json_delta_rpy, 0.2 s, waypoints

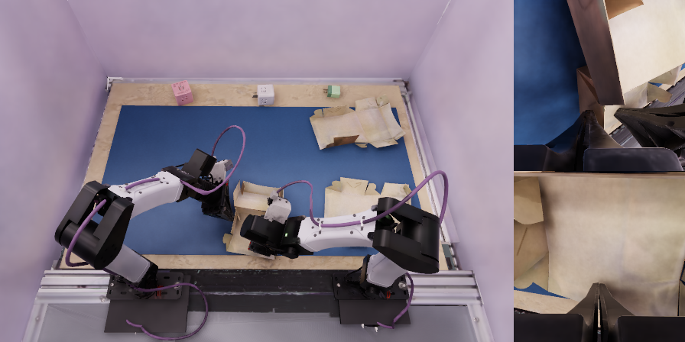R 116 13 21, 42 31 -85, -16 -90 -41, 0. L 193 78 42, 4 -58 -81, -14 -81 57, 0. Camera -163 6 959, 48 0 -88, 0 -100 0

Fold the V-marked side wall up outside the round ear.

{"right": {"position": {"x": 0.0, "y": -6.7, "z": -4.7}, "rotation": {"roll": -1.5, "pitch": 0.0, "yaw": 0.0}}, "left": {"position": {"x": -1.7, "y": 1.5, "z": -0.8}, "rotation": {"roll": 0.1, "pitch": 0.2, "yaw": 0.0}}}
